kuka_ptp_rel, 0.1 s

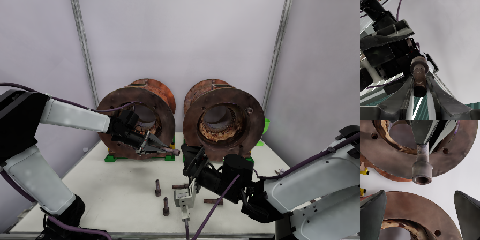R joints 66 65 9 57 5 -105, 184 -20 195, 50 87 2, -24 12 96, 74. L joints -18 79 47 -20 62 -89, 220 59 197, 0 -92 -38, 73 -26 63, 13. Camera -238 -42 500, 93 8 -37, 9 -100 0

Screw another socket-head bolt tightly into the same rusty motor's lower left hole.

R: PTP_REL {A1 -0.07, A2 0.04, A3 0.02, A4 -0.02, A5 -0.04, A6 -0.02}
R: GRIP(74.3)
L: PTP_REL {A1 -0.02, A2 0.03, A3 -0.12, A4 0.69, A5 0.42, A6 -0.40}
L: GRIP(0.0)
